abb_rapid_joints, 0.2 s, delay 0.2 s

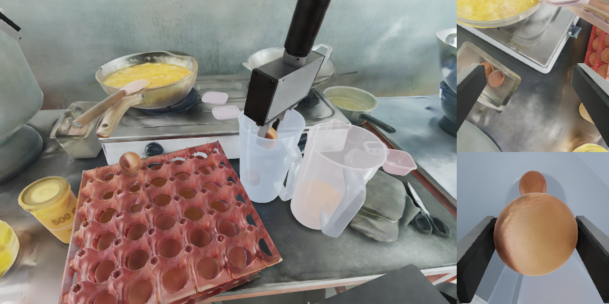R joints -117 -63 -41 106 -42 70 23, 467 -222 180, 13 7 -99, 48 -87 0, 41. L joints 133 -82 36 43 20 86 41, 674 212 363, 15 -47 -87, -95 -31 0, 51. Torso joints 379. Base. Head -18 42. Camera 138 -25 462, 71 -23 -67, -30 -95 1
T_ROB_R: MoveAbsJ [-117.1,-62.7,-41.5,105.6,-42.0,70.1,23.4], vmax, fine, tool0;
T_ROB_R: g_MoveTo 41.0;
T_ROB_L: MoveAbsJ [133.0,-81.7,35.8,43.3,20.3,86.2,41.2], vmax, fine, tool0;
T_ROB_L: g_MoveTo 50.9;
Set_torso [379.1];
Set_base [0.0,0.0,0.0];
Set_head [-18.0,42.0];

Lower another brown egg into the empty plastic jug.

T_ROB_R: MoveAbsJ [-118.1,-63.4,-43.1,107.1,-42.8,67.1,23.8], vmax, fine, tool0;
T_ROB_R: g_MoveTo 37.1;
T_ROB_L: g_MoveTo 50.1;
Set_base [0.0,-0.1,0.0];
